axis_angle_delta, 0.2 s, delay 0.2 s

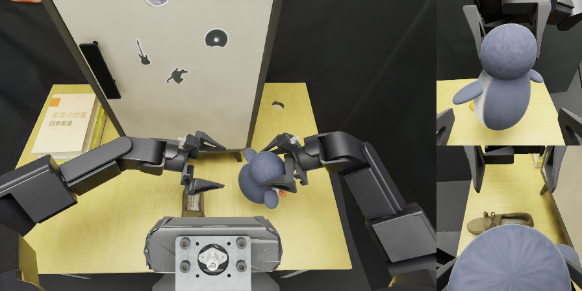R 338 -119 323, 2 83 -56, 100 -3 0, 81. L 347 -11 318, -5 -97 -25, -100 5 -2, 98. Camera 61 -1 886, 52 -1 -85, -1 -100 1

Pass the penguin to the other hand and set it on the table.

right position: 0.0 0.0 0.0; gripper: 4.1
left position: -0.5 -1.3 -0.1; rotation: -0.64 0.67 0.38 2.3; gripper: 10.0
